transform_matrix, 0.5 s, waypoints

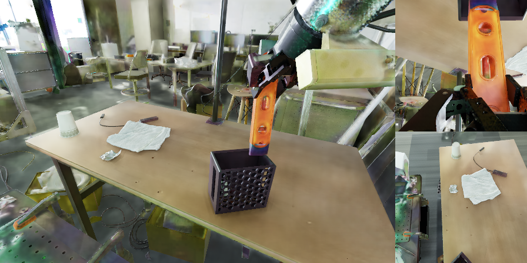R 475 -302 297, 50 40 -77, -63 78 0, 44. Camera 65 -371 401, 78 43 -45, 50 -87 2
matrix: -0.598 -0.628 0.499 0.475 -0.481 0.778 0.403 -0.302 -0.641 0.001 -0.767 0.297; gripper: 0.044

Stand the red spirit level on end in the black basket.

matrix: -0.563 -0.655 0.503 0.482 -0.493 0.755 0.432 -0.303 -0.663 -0.005 -0.749 0.299; gripper: 0.003
